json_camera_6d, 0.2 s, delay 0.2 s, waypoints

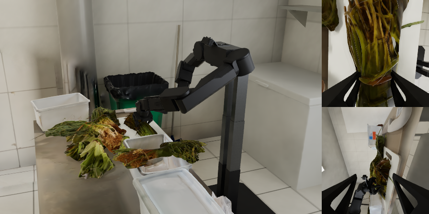R -34 -17 2241, -94 12 -32, 0 94 34, 85. L -116 110 2012, -15 75 65, 91 -15 39, 60. Camera 833, 0 -94 -34
{"right": {"position": [-0.034, -0.017, 2.241], "rotation": [-0.343, -0.324, 0.882, -0.001, 0.939, 0.344], "gripper": 0.085}, "left": {"position": [-0.116, 0.110, 2.012], "rotation": [-0.389, -0.644, 0.659, 0.909, -0.154, 0.387], "gripper": 0.060}}

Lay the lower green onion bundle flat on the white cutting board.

{"right": {"position": [-0.035, -0.018, 2.241], "rotation": [-0.342, -0.319, 0.884, -0.005, 0.941, 0.338], "gripper": 0.085}, "left": {"position": [-0.119, 0.110, 2.013], "rotation": [-0.384, -0.640, 0.666, 0.911, -0.147, 0.385], "gripper": 0.022}}
